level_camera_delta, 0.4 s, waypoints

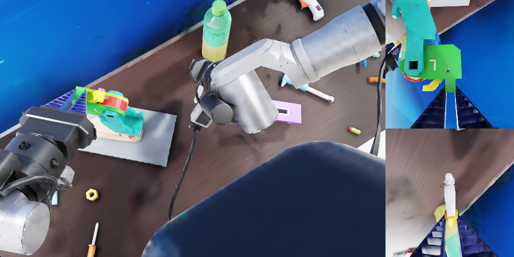R 32 797 382, -20 86 47, -89 -36 29, 20. L -211 637 258, 16 56 81, -98 0 20, 16. Camera 878, 0 96 29, 100 0 0

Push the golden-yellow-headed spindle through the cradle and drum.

R447455490512493551480 L500500500500500500484
